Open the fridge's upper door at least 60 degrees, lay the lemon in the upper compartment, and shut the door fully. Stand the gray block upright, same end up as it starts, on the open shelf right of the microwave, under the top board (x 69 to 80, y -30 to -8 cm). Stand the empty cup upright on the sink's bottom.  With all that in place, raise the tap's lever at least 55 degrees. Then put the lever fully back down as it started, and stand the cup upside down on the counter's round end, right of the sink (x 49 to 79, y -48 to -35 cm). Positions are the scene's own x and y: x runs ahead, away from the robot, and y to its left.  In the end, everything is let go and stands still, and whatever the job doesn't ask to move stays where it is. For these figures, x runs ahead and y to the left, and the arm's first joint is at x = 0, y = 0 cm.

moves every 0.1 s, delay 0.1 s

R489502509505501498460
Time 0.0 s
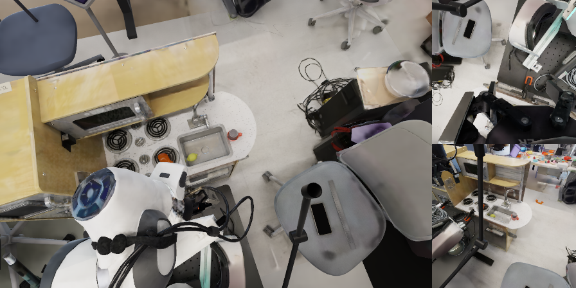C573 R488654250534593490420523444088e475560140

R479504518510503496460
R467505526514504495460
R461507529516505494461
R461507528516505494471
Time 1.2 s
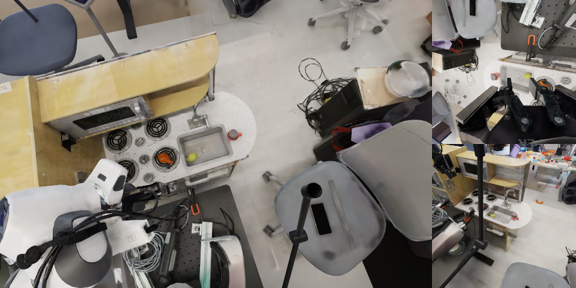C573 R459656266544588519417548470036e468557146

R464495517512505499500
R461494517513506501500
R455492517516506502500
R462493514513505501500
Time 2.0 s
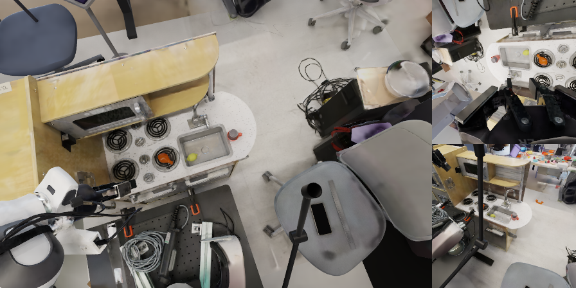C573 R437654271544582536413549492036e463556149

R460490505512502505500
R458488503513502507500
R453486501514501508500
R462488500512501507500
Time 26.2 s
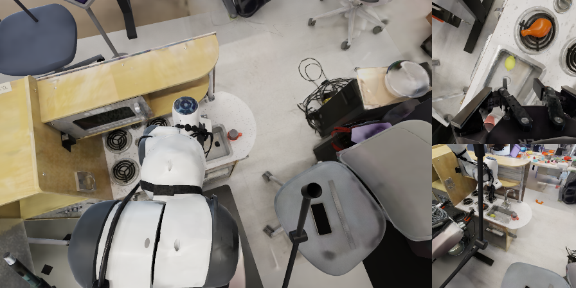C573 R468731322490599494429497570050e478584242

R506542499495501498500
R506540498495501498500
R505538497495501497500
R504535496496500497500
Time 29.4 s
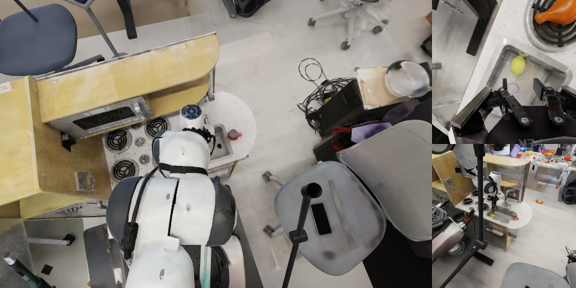C573 R470754322492599488430503571050e479602252

R495550504
R496548508503500499500
R498542510504500499500
R499536510504500499500
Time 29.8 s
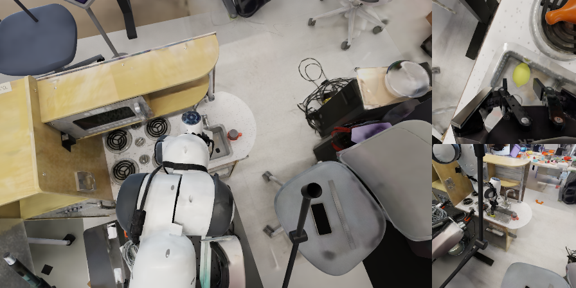C573 R468767319491598485430505571050e478611255

R500531510504500499500
R500526509504500499500
R500523509504500499500
R500521508504500499500
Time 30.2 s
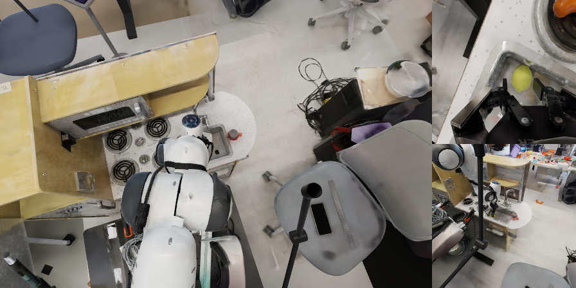C573 R467773320491599485430505571050e478617257

R501519508504500499500
R501519507504500499500
R501519507504500499500
R501517507504500499500
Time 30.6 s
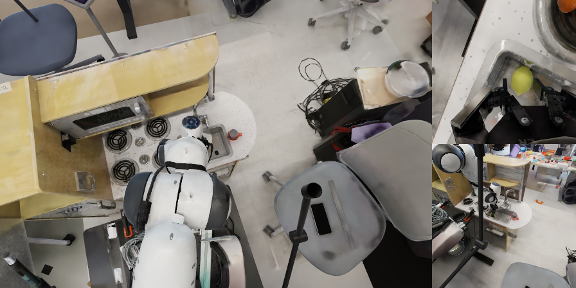C573 R467776320491599485430504571050e478620257

R501515507504500499500
R501512507503500499500
R501510507503500499500
R501509506503500499500
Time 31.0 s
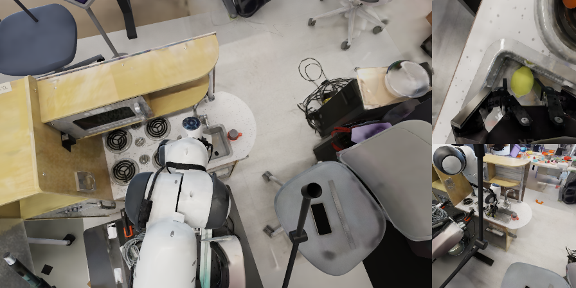C573 R467779320491599486430504571050e477622258

R502508505503500499500
R501507504503500499500
R501506503
R500503502
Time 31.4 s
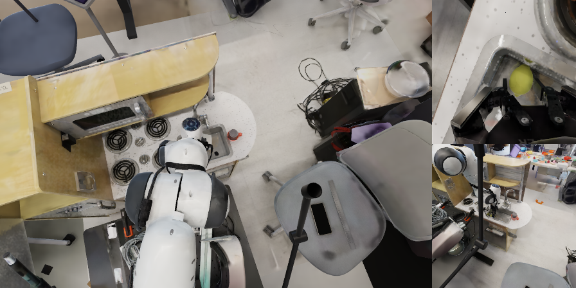C573 R467780321492599488430503571050e477624258

hold
hold
hold
hold
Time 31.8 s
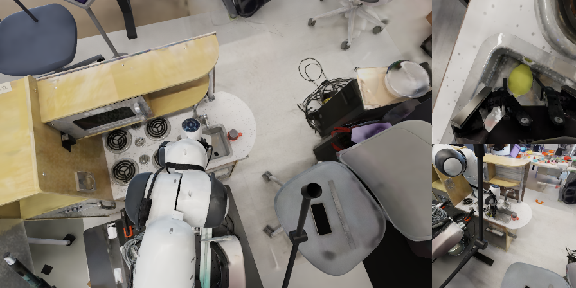C573 R467781322492599489430503571050e477625258

hold
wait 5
R500499498500500500470
R500499499500500500470
R500499499500500500473
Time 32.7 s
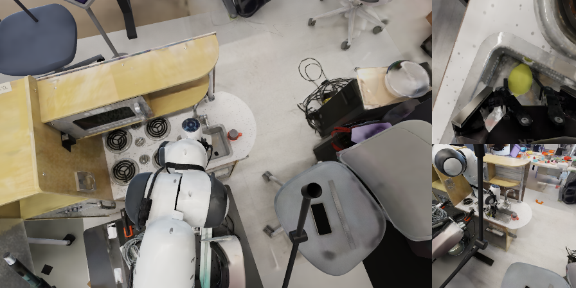C573 R467781322492599489430503571043e477625258

R500499498500500500482
R500499498500500500485
R500499498500500500485
R500499498500500500485
R500499498
R500499498
R500499498
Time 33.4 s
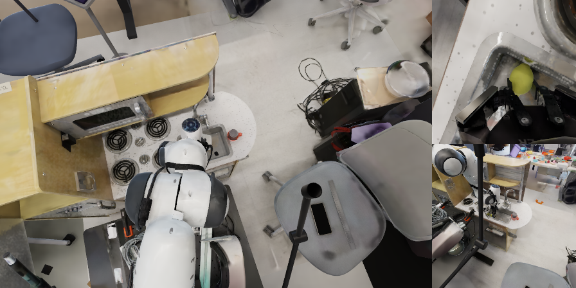C573 R467781322492599489430503571035e477624258

R500499498
hold
hold
R502484501500498500490
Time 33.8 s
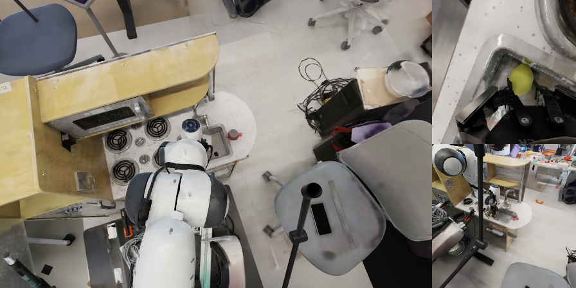C573 R467781321492599489430503571035e477624258

R503469501500496500490
R503449501501490499490
R503434499502483498490
R501431496502477497490
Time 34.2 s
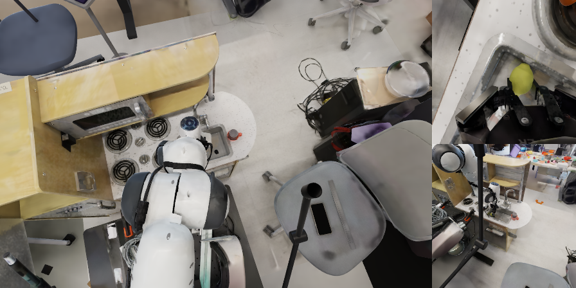C573 R468774323494599490427503568035e476618257

R499434492502473497490
R497442489502472497490
R496449488502471497490
R495455490503470498490
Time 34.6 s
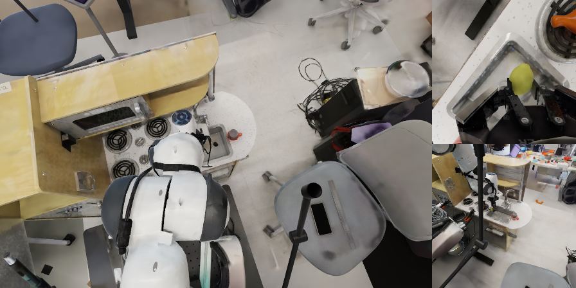C573 R468758323500600493414503552035e476604253

R494458492504470498490
R494461494505470499490
R494462495505470499490
R494463496505470500490
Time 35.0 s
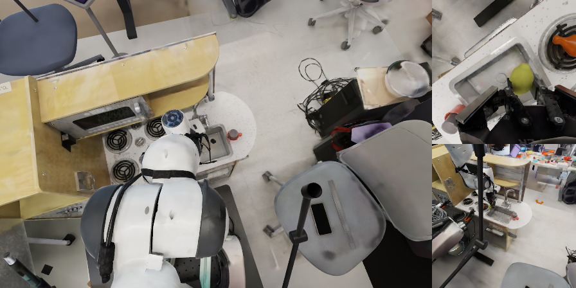C573 R467745321505600498403505523035e475592248

R494464497506470500490
R494465498506470501490
R495466498506470501490
R496467498506470501490
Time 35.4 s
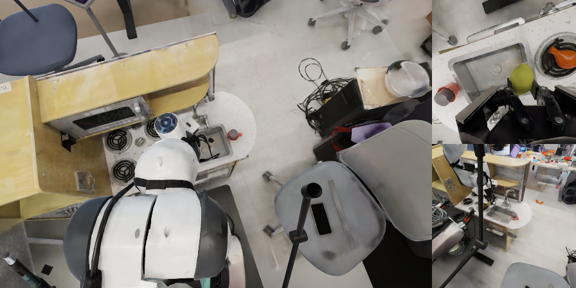C573 R465736319506600505400506495035e475584243

R496467499506470501490
R496468499506470502490
R496468500506470502490
R496469501506470502490
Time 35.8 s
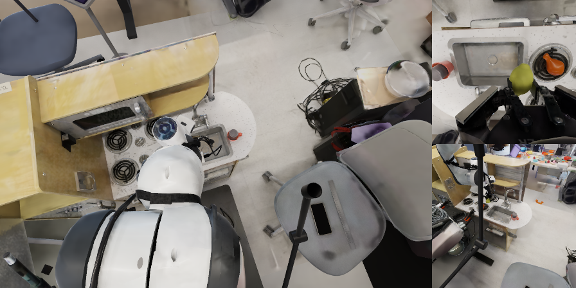C573 R464728318502599512406506468035e479578237

R497470502506471502490
R497472503506473503490
R498474503506476503490
R499477504506479503490
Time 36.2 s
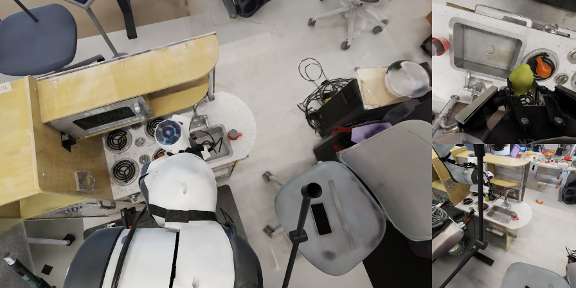C573 R462721316496599516417505444035e484574232

R499480505505481502490
R499485507504487501490
R500488508503492501490
R500490509503495501490
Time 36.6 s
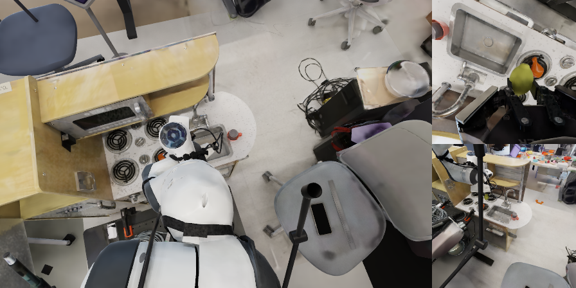C573 R461717315491598518427506432035e489572229

R501491510502496501490
R502492510502497501490
R502492511502498500490e499498499
R502493510e498499499
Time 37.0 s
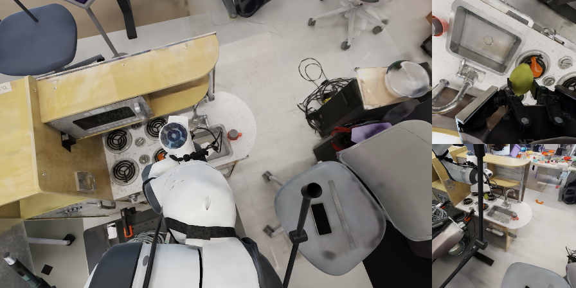C573 R461716315490598518429506430035e490572228

R501495509
R500497507
R499499504
R499501502
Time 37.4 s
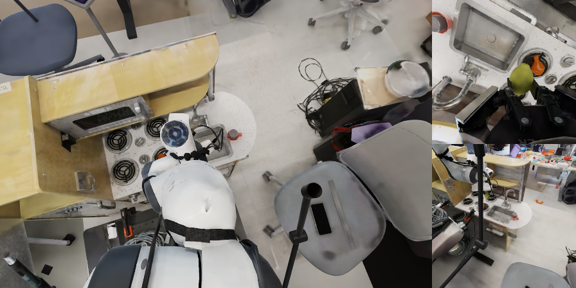C573 R462714317490598519429507430035e490572227

R498502500
R499502500
R499502500
R501502500
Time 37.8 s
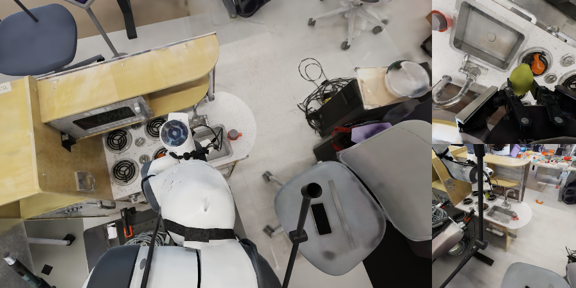C573 R461714317490598520429507430035e489572228

R501502500
R502502500
R502502500
R501502500
hold
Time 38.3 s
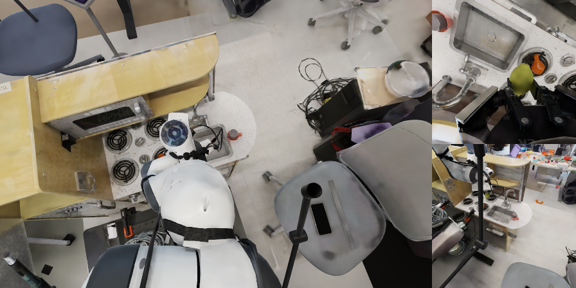C573 R462714317490598520429507430035e489572228

hold
hold
R494501498500499501490e501501500
R480499493500498502490e501500499
R457497484500496503490e499498498
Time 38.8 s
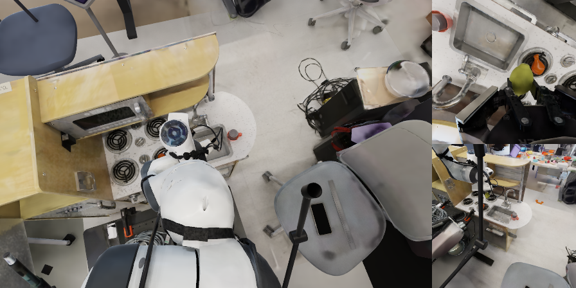C573 R461715317490598519429507430035e489572228

R431493471500494505490e497496496
R410489456500491506490e496493493
R398485441500490507490e495490489
R393480426501488508490e495488486
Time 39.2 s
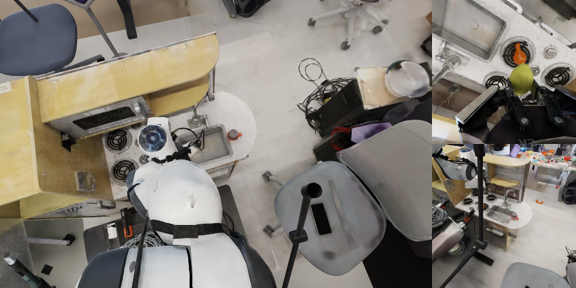C573 R445714312486597518434504425035e488572228

R395476413501487509490e495486484
R401473402501486509490e494484481
R412472394501486509490e493482479
R426473390501486509490e492482477
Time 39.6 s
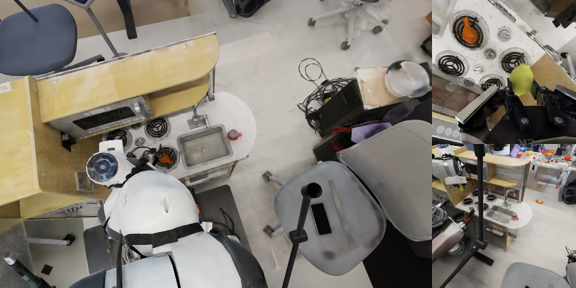C573 R410709290476596514445499416035e486570227

R442476391501486508490e491481476
R459479397501487506490e491481476
R473483409501489505490e491482476
R485487427501491504490e491483478
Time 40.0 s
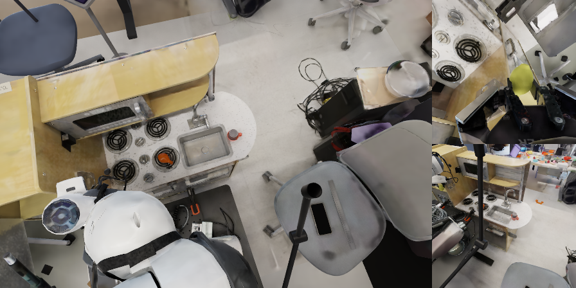C573 R385702255466594508461494408035e484567223

R495491449501494503490e492486480
R502494471501497502490e494488483
R505495485
R505496492
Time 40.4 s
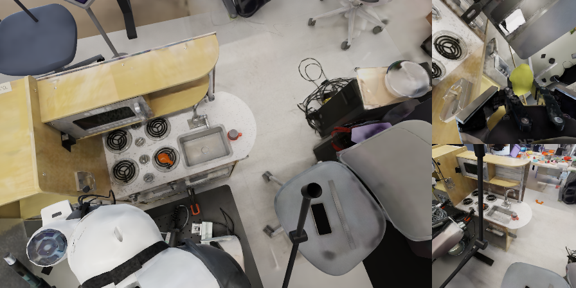C573 R381700241464593506467493406035e483565221

R504495493
R504495493
R503495493
R504497494
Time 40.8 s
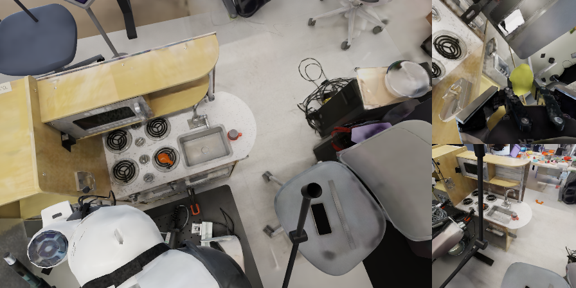C573 R381699240463593506467493406035e483565220

R504499496
R502499498
hold
hold
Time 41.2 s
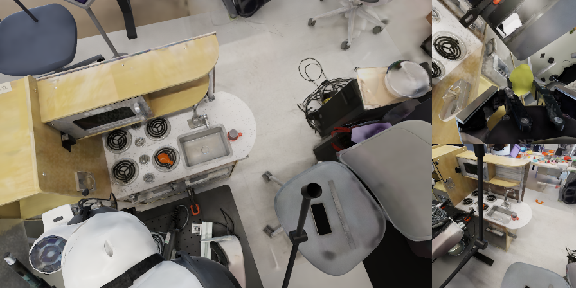C573 R383699238462592506467493406035e482563218

hold
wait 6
R492501501501495501490
R486502501502491503490
R477505501504485505490
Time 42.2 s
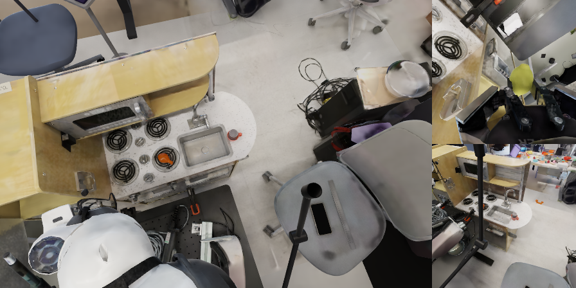C573 R383699239463592507467494406035e481562217

R471507501505480507490
R463509500505478509490
R458511499505478511490
R452514497504478513490
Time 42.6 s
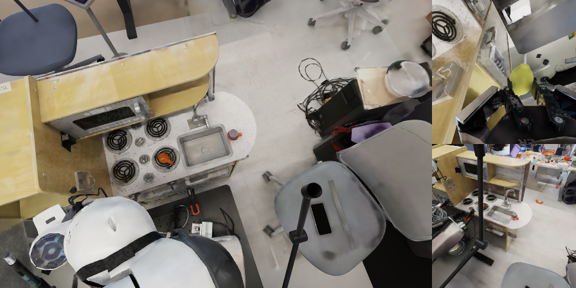C573 R377699239457590506484499401035e480566224

R448517496504480515490
R458517497502486512490
R456521494500494512490
R454523491500500513490
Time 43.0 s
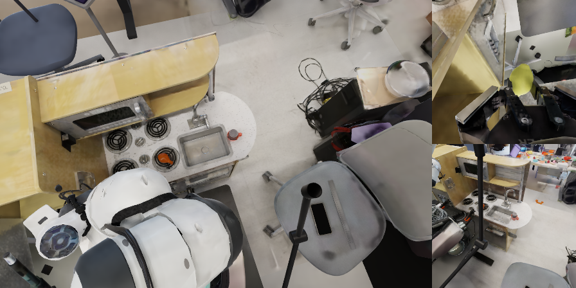C573 R364701238444583501506505400035e483582239

R454523489500503514490
R449520493499509516490
R445518498499515517490
R447515513499520516490
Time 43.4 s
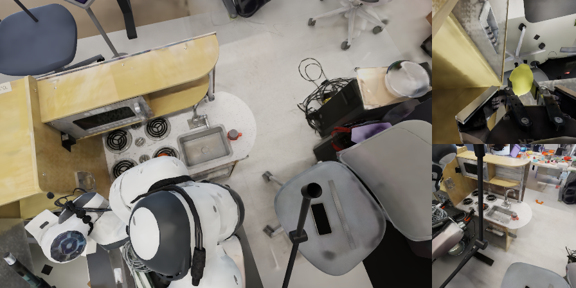C573 R354707236435576505503509400035e489602250

R450511524499523514490
R463507522499518511490
R470505529499517508490
R475505534500517506490
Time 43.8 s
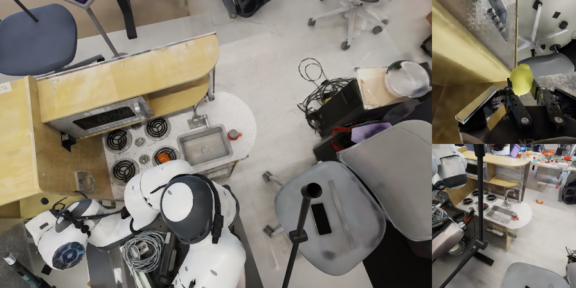C573 R343709242429568518483508402035e491625255

R479504536501516504490e487519504
R481505533501514503490e482509505
R483507528501512502490
R483507523502511501490
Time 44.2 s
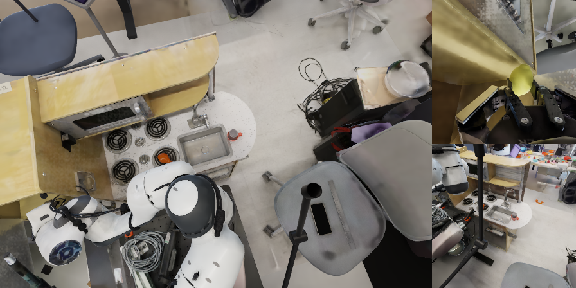C573 R338710253429564529468507405035e490632256

R485508517502509501490e477496506
R486509512502507501490e477495506
R489511509501506500490
R491512508502505499490
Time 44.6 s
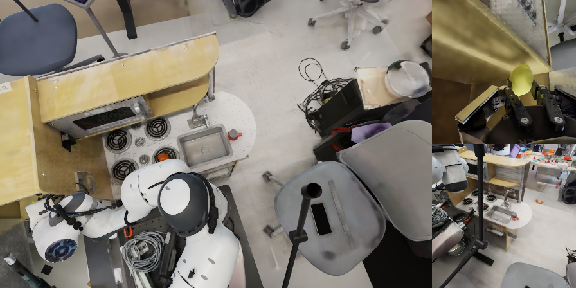C573 R335710260430562535460507409035e487632257

R494513508502504499490
R495513507502504499490e481489504
R495514506502504499490e480488504
R495514504502504498490
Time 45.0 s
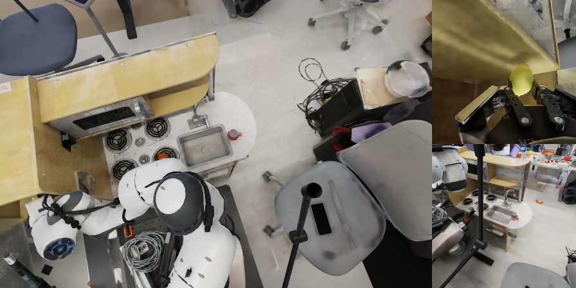C573 R333710263430561538457506410035e485632257

R496512502502503498490
R498510500502502497490
R500510499502501497490
R501510499502501497490
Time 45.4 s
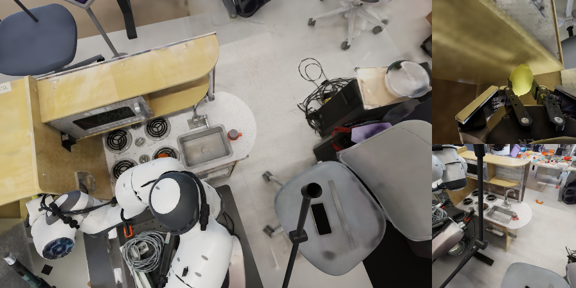C573 R332711264430560539455506411035e483631257

R501510499502501497490
R500508498502501498490
R499505499
R499502499
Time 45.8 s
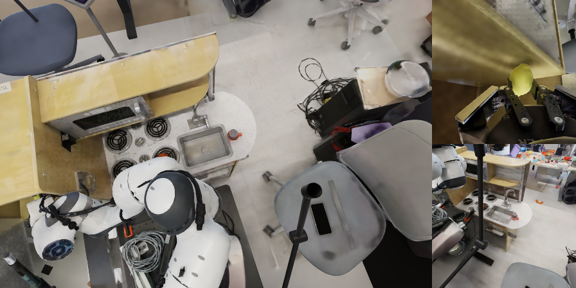C573 R332713264432561541454508412035e481630258

hold
hold
hold
hold
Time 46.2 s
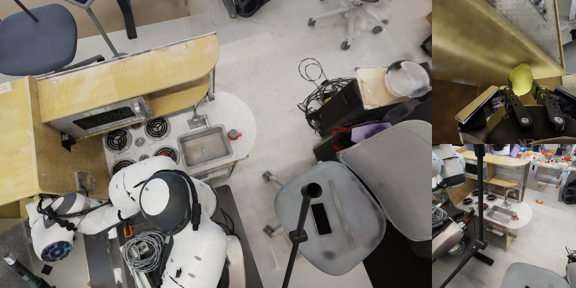C573 R332713264432561541454509412035e480629258

hold
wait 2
R500500499499500500516
R500500499499500500516
R500500499499499500516
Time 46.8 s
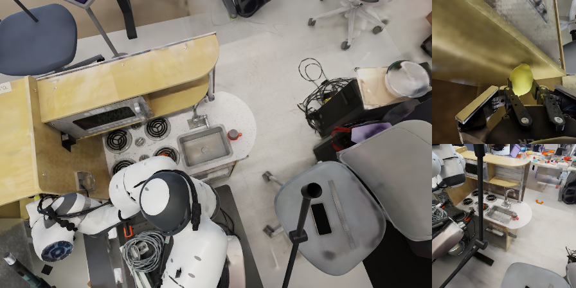C573 R332714264432561542454509412039e480629258

R500499499499499500509e498495500
R509497487499495499500e506489498
R517495474498491498500
R517495476498492498500
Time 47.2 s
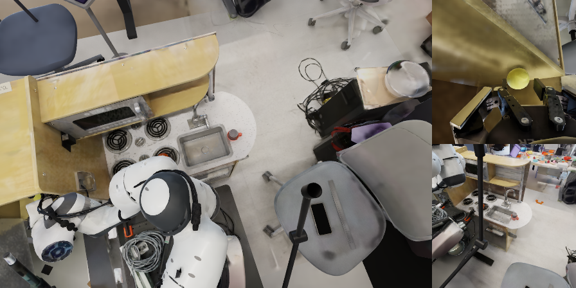C573 R332713262432561540455508411051e480628258

R524496471499489497500
R528497466499486497500
R531498460498483497500e529491492
R534497458498481497500e532492491
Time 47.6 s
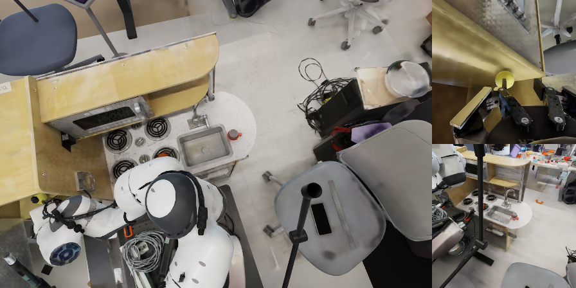C573 R336713255429562533462506408051e484626257

R535496457498480496500
R534496459497480496500
R536488463495479493500e516464489
R539479467493478490500e501436486
